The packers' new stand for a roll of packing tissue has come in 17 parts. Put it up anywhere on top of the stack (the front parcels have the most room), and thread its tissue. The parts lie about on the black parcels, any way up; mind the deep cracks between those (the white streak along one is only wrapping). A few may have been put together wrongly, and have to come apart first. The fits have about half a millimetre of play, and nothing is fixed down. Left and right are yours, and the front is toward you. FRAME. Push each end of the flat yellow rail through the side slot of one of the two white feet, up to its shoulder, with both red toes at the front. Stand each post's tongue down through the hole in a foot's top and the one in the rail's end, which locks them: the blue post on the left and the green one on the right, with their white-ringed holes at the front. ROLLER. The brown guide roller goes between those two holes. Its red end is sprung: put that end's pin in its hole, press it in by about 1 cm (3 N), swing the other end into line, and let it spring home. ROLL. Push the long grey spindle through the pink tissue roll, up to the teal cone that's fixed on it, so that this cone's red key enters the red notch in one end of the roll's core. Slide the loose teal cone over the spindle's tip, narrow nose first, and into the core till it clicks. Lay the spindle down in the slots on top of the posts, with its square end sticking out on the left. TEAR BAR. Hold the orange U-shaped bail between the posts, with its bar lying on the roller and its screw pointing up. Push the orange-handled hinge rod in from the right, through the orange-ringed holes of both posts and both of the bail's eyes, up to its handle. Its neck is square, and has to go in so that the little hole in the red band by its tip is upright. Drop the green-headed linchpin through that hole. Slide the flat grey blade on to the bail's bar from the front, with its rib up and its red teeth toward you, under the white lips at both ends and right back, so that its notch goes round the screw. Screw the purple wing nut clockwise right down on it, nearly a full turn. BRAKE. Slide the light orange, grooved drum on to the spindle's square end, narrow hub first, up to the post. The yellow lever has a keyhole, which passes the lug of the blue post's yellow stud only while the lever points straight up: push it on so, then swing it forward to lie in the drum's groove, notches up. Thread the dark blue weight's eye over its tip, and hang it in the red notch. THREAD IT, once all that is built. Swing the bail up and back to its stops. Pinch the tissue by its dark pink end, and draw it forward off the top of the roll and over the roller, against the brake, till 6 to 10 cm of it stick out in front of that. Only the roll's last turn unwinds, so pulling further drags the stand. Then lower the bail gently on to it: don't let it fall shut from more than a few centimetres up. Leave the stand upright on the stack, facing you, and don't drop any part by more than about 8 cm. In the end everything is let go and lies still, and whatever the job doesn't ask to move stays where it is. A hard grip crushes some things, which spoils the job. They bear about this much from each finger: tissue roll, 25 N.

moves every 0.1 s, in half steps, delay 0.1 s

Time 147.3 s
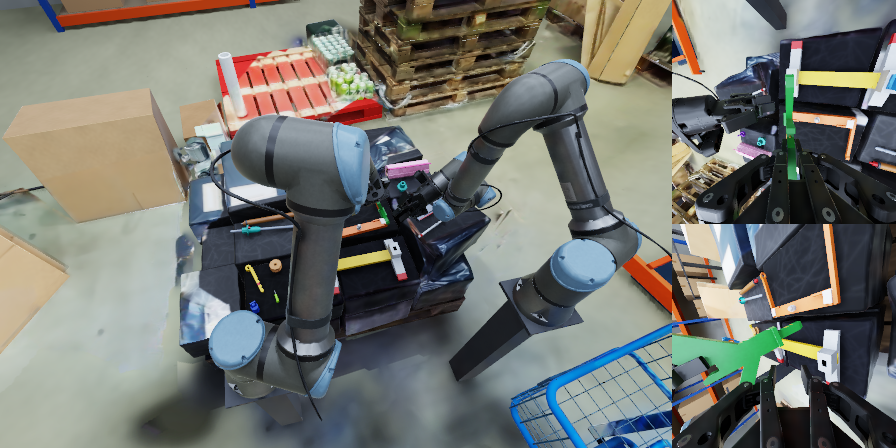C553 R553744443428563472566575498042 L531721448528592528410535475013

R522524488494492500500 L528494483493502509490
R520524487494492500500 L526496482493504509490
R520524487496492501500 L528496483493504509490
R522524488495494503500 L528494483493504509490
R520520489495494503500 L523494486494502507490
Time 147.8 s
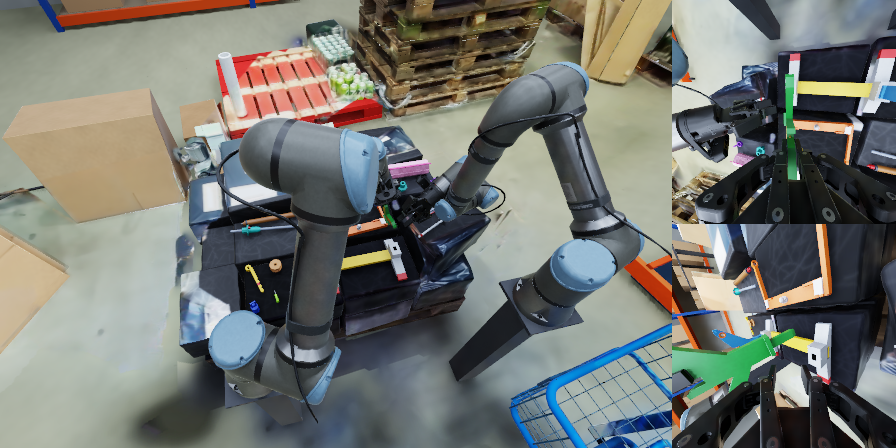C553 R558749440429561466566575499042 L538720443522595521407527476013

R518520488494494500500 L521500485494502507490
R518520488494492500500 L520502487493502509490
R522524488494492500500 L523506486493502509490
R522524488493492502500 L523506486491502508490
R520524487493492502500 L523506484491502508490
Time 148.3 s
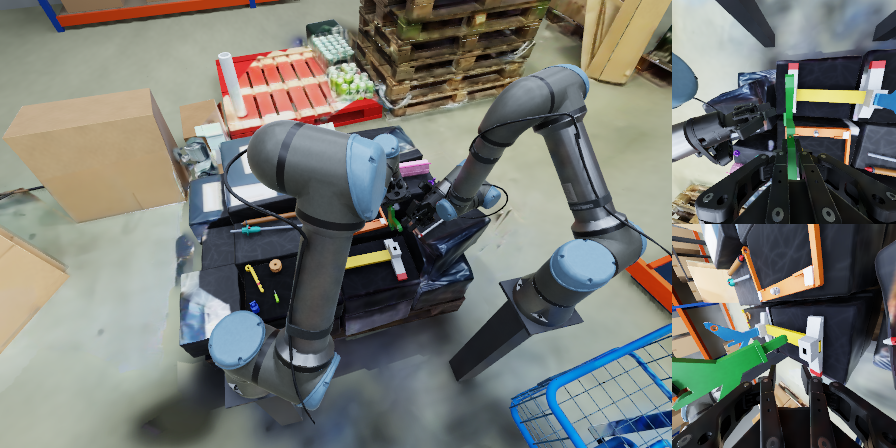C553 R562753437430559459565576499042 L543721440517597515405520476013

R520522489495492503500 L521504485493504509490
R517520490495492503500 L518504487493502509490
R517518490496494501500 L515506490494502507490
R512514493496496501500 L512504493496502505490
R510512493496496501500 L510506493496502505490
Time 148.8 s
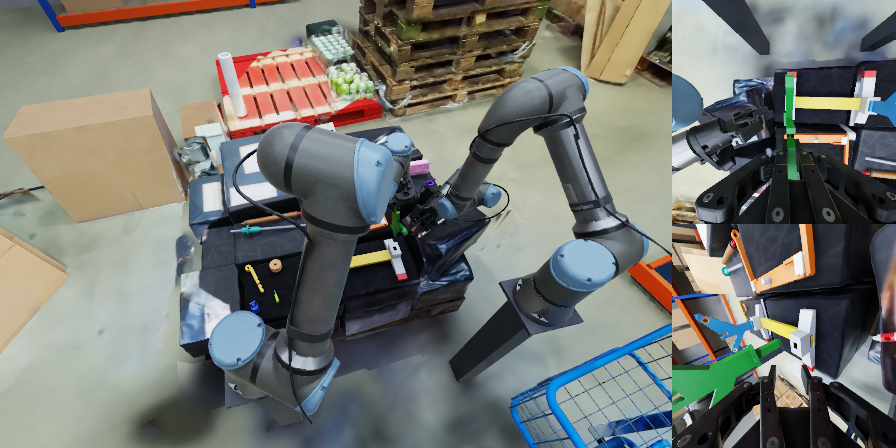C553 R566757435432556453564577500042 L547722437511599509404513476013

R510512495496494501500 L510508495496502505490
R510510495496494501500 L510512495495502505490
R510510495496494501500 L508512494496502505490
R508510494496496501500 L507510496496502505490
R507510496496496501500 L507508496496502505490
